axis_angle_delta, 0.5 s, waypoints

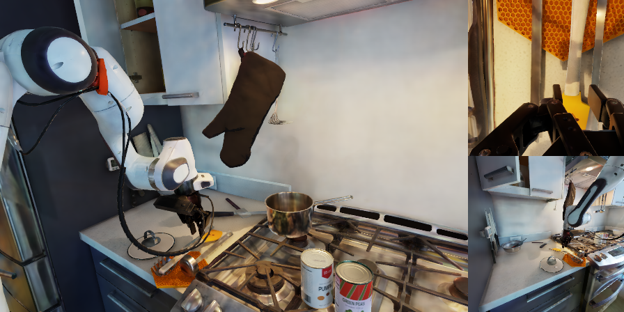R 571 84 77, 13 1 -99, -13 99 -1, 34. Camera 5 -572 564, 75 61 -26, 61 -78 -8

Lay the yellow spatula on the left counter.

position: 1.4 0.4 -4.8; rotation: 0.48 -0.75 0.45 1.6
